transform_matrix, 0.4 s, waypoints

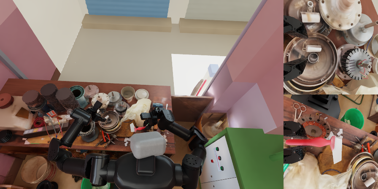R 380 -1 145, -13 40 -91, 96 29 -1, 17. L 461 372 122, 36 -24 -90, -54 -84 0, 51. Camera -93 25 1377, 54 1 -84, 4 -100 2
right matrix: -0.264 0.956 -0.131 0.380 0.868 0.294 0.400 -0.001 0.421 -0.008 -0.907 0.145; gripper: 0.017
left matrix: 0.757 -0.543 0.364 0.461 -0.488 -0.840 -0.238 0.372 0.435 0.003 -0.901 0.122; gripper: 0.051

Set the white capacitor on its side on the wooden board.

right matrix: -0.221 0.970 -0.105 0.385 0.880 0.244 0.408 0.068 0.421 -0.002 -0.907 0.081; gripper: 0.000
left matrix: 0.758 -0.543 0.362 0.461 -0.487 -0.840 -0.241 0.371 0.435 0.006 -0.900 0.121
